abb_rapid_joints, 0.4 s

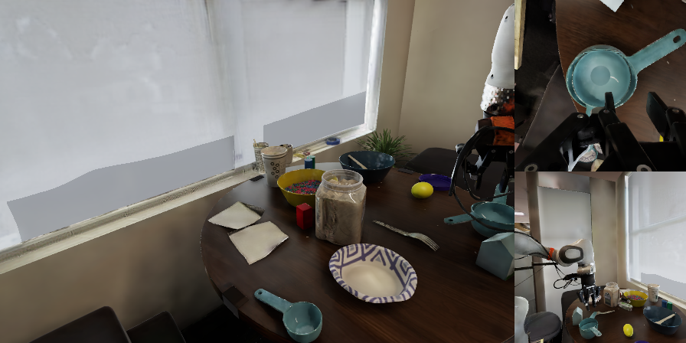R joints -1 -40 -4 -147 -14 108 74, 342 -79 126, 1 -18 -98, 96 29 -4, 37. Camera 299 608 420, 68 -62 -39, -69 -71 -9
MoveAbsJ [-1.1,-39.6,-3.6,-147.1,-14.4,108.4,74.1], vmax, fine, tool0;
g_MoveTo 37.3;

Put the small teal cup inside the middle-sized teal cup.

MoveAbsJ [3.8,-35.5,-1.2,-143.6,-10.6,107.5,70.9], vmax, fine, tool0;
g_MoveTo 37.6;
